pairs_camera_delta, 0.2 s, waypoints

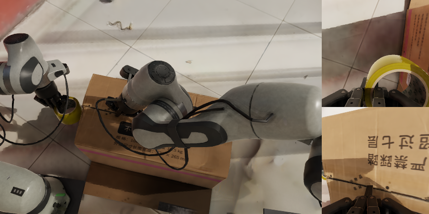R -149 21 935, -42 29 86, 88 35 31, 0. L -399 11 1047, 7 60 80, 99 9 -15, 15. Camera 1151, 0 -41 -91

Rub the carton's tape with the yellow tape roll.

R: position x=+3 y=+7 z=+9 rotation rx=+0.0 ry=+0.4 rz=-0.3 grip=+1 | L: position x=+13 y=+1 z=-1 rotation rx=+0.1 ry=+0.1 rz=-0.1 grip=-15
